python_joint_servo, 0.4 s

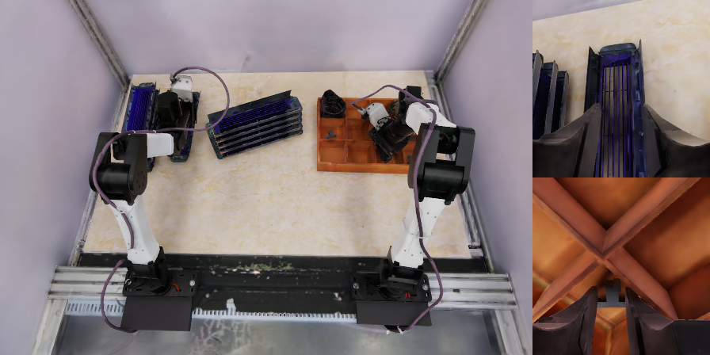R joints -8 116 82 -44 -15 -50, 404 -344 24, 23 24 -94, 69 -72 -1, 26. L joints -4 115 62 36 -5 9, 551 292 93, 95 3 -31, -3 -98 -18, 39. Camera -184 -40 956, 48 6 -88, 3 -100 -6
right.servo_j([-0.136, 2.029, 1.440, -0.761, -0.264, -0.879])
right.gripper.move(0.026)
left.servo_j([-0.061, 2.010, 1.085, 0.627, -0.094, 0.165])
left.gripper.move(0.039)

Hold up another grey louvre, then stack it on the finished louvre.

left.servo_j([-0.060, 2.022, 1.072, 0.645, -0.109, 0.153])
